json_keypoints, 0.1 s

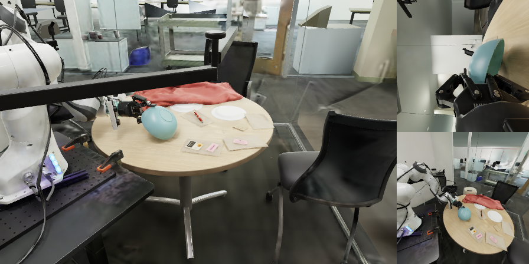R 506 1 125, 36 -93 7, 4 -6 -100, 42. Camera -281 -802 632, 71 51 -49, 58 -82 0
{"arm": {"points": [462.9, 112.5, 116.6, 504.8, 2.8, 156.1, 507.1, -1.2, 94.6]}}

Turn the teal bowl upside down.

{"arm": {"points": [456.8, 125.8, 128.4, 497.1, 9.6, 153.2, 494.5, 16.4, 79.8]}}
